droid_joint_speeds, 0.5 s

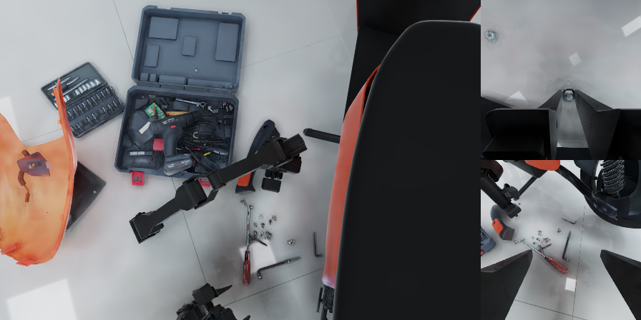R joints -1 36 64 -68 -2 -1, 177 -162 273, 76 2 -65, 2 -100 -1, 86. L joints -4 140 125 -68 7 39, 499 112 34, 11 -13 -99, -68 -73 2, 13. Camera 296 23 1217, 9 15 -98, 86 -51 0

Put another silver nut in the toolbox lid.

[0.00, 0.00, 0.00, 0.00, 0.00, 0.00, 0.00, 0.34, -0.32, -0.12, 0.09, 0.12, -0.18, 1.00]
